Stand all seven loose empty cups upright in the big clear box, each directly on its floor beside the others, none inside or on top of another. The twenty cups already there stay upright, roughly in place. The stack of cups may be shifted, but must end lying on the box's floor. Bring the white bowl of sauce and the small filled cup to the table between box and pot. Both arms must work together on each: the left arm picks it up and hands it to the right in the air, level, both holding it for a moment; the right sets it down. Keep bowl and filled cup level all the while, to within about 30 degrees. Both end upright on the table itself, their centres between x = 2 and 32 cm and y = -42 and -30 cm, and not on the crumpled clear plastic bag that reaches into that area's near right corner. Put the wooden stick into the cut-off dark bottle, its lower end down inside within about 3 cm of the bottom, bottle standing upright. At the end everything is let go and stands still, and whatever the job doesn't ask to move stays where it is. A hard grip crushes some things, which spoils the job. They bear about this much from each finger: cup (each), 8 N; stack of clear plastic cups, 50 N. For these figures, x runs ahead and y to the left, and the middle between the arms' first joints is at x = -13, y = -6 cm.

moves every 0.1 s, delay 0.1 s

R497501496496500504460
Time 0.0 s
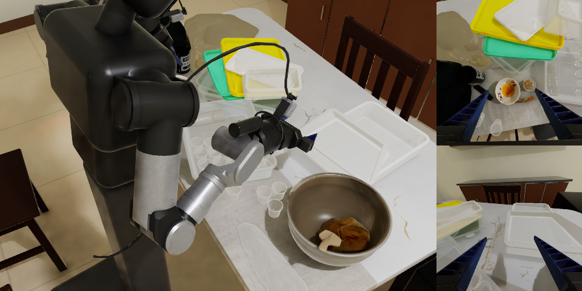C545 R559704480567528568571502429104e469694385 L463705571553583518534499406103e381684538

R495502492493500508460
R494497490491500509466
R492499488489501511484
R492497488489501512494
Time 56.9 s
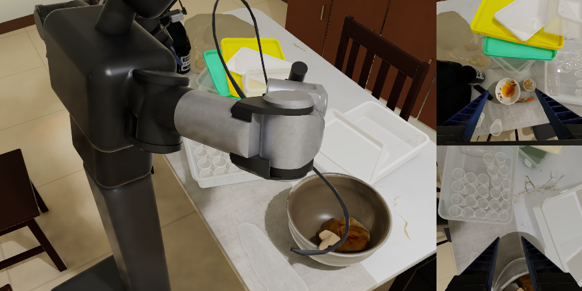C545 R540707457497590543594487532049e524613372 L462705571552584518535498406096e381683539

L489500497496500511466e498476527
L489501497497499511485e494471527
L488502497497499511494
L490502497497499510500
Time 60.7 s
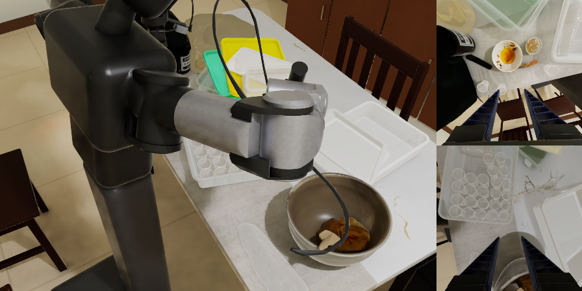C545 R540707457497590543594487532049e524613372 L445711568503600499522498402055e381635566

L491513512499514500500e494497498
L489514513499516500500e494497498
L488514515499516500500e494497498
L487515516500516500500e494496498
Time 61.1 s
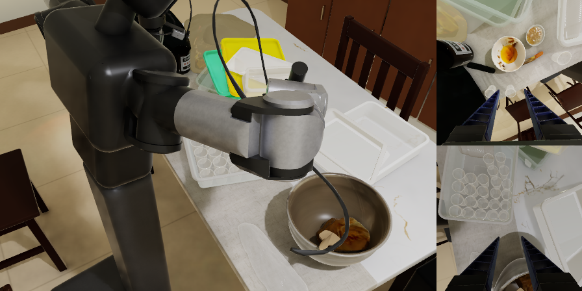C545 R540707457497590543594487532049e524613372 L441716573503600496498497400055e379634565

L487515516500517500500e494496498
L485514517501518500500e495497498
L484513518501517500500e494496498
L483513518501517501500e495496498
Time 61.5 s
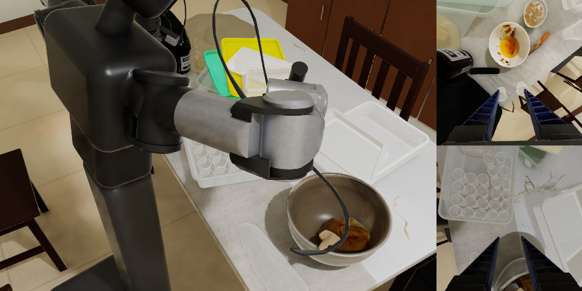C545 R540707457497590543594487532049e524613372 L436722580503600496470497404055e377633564

L483513517501516501500e496496498
L483512517502515501500e495496498
L483510516502514501500e496496498
L483509515502513501500e496497498
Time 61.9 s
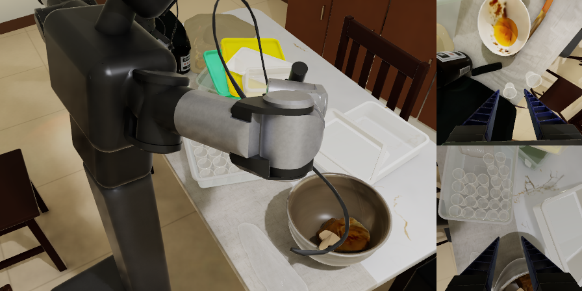C545 R540707457497590543594487532049e524613372 L430726587502600498447499415055e375631563

L485508513501512501500e497497498
L487506512501510501500e498498499
L489505510502507501500e498498499
L491504507501506501500e499498499
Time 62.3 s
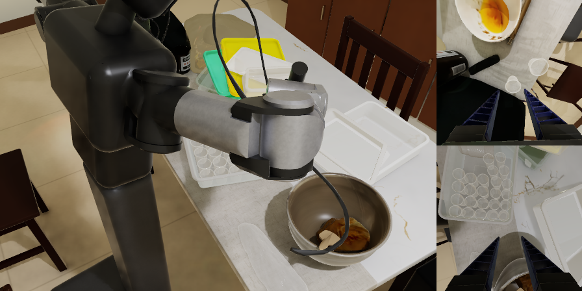C545 R540707457497590543594487532049e524613372 L424729593500600500434500425055e374630563

L495502504500504501500e500499500
L497501502e500500500
hold
hold
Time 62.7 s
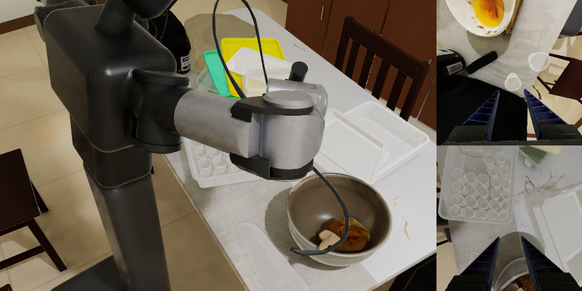C545 R540707457497590543594487532049e524613372 L422730594499600500430500428055e374630563

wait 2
L499506501
L498511500
L498514498
L498512498
L499513499
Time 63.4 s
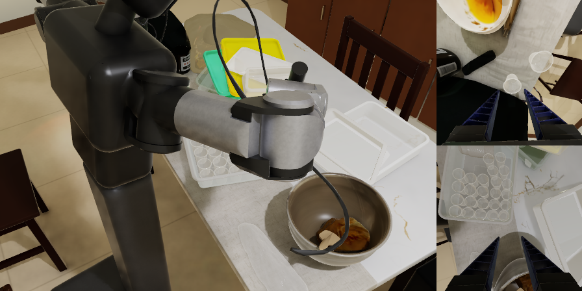C545 R540707457497590543594487532049e524613372 L422734594499600501430500428055e374631563

L500514499
L501511499
L501505500500500499495
L501501500500500499495
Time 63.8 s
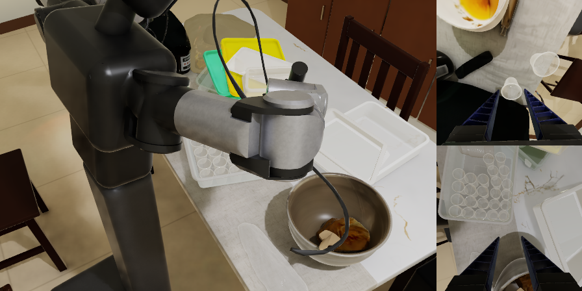C545 R540707457497590543594487532049e524613372 L421739594499600500430500428055e375634563

L500500499500500500495
L501500499500500500495e498505499
L501500500500500500495e498505499
L500501498500500500495
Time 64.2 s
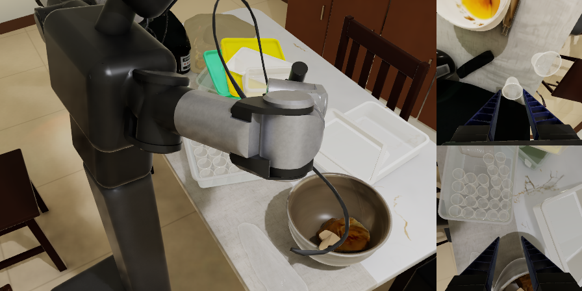C545 R540707457497590543594487532049e524613372 L422739594500600501430501428048e375634563

L500500499500500500495
L500499500500500500495
L500500501500500500495
L499500500
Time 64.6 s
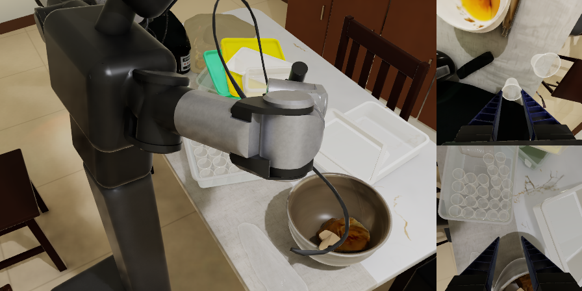C545 R540707457497590543594487532049e524613372 L422739594500600501430501428042e375635563

hold
hold
hold
L500500500500500500495
L500500500500500500508
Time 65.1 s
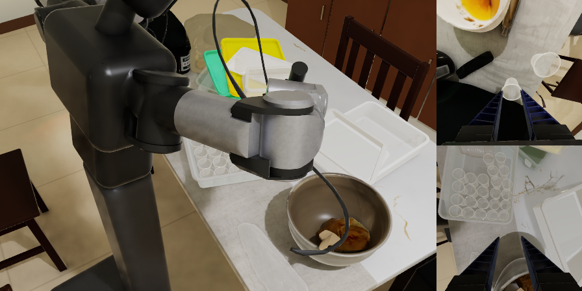C545 R540707457497590543594487532049e524613372 L421739594500600501430501428041e374635563

hold
hold
hold
L500482500
L500465500
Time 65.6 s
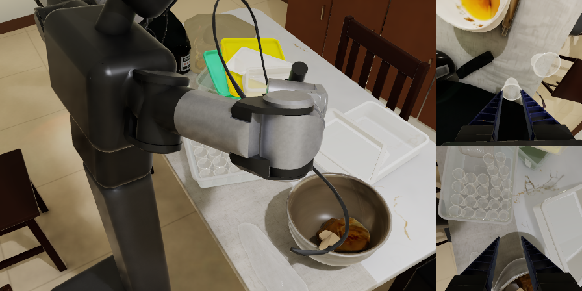C545 R540707457497590543594487532049e524613372 L421737593500600500431500428040e375632563

L504451499
L506447494
L512455488
L516465481
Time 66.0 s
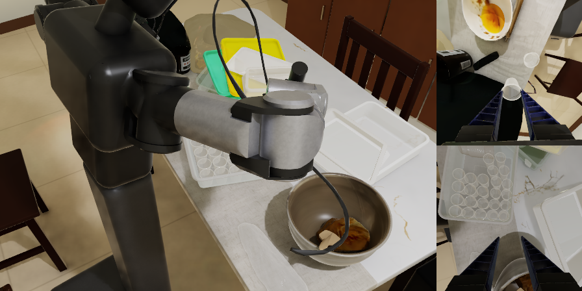C545 R540707457497590543594487532049e524613372 L423718592500600501431501428040e376615561

L511482486
L505494497
hold
hold
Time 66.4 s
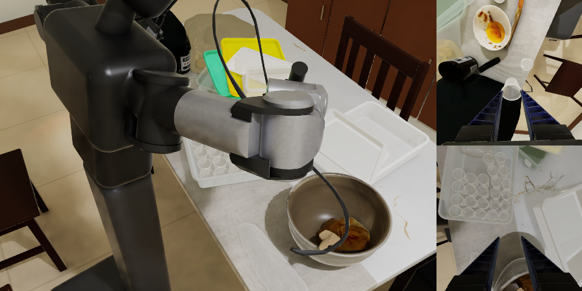C545 R540707457497590543594487532049e524613372 L426711587500600501430500428040e378608560

hold
L502501497e498506502
L505505488498498500500e496514504
L511510476495497500500e496524507
L518513467494497500500e499534509
L525513460494497500500e504541511
